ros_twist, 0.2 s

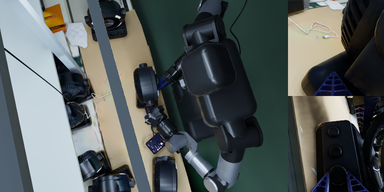R 181 -129 39, 82 50 -28, 41 -18 90, 27. L 278 -68 75, 40 -88 -26, -80 -47 38, 0. Camera 346 165 1586, -5 -18 -98, -96 27 0

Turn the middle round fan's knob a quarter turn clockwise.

right_twist: {linear: {x: -0.002, y: 0.005, z: -0.003}, angular: {x: 0.88, y: -0.22, z: -0.54}}
right_gripper: {position: 0.000}
left_twist: {linear: {x: -0.003, y: -0.001, z: 0.004}, angular: {x: 0.01, y: -0.02, z: 0.00}}
left_gripper: {position: 0.000}
